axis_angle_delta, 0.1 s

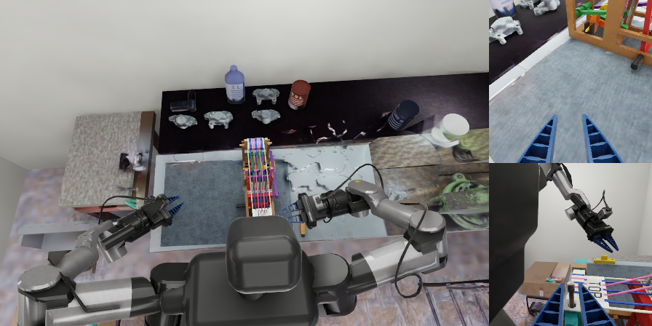R 209 -121 198, -18 98 0, 98 18 0, 15. L 309 254 112, 57 -67 -48, -78 -62 -6, 26. Camera 21 -1 1133, 39 -1 -92, -6 -100 -2

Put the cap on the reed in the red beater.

right position: 0.5 -2.3 -0.1; rotation: -0.74 -0.32 -0.59 0.5; gripper: 1.5
left position: -2.6 4.4 -2.6; rotation: -0.11 -0.11 0.99 21.7; gripper: 2.6
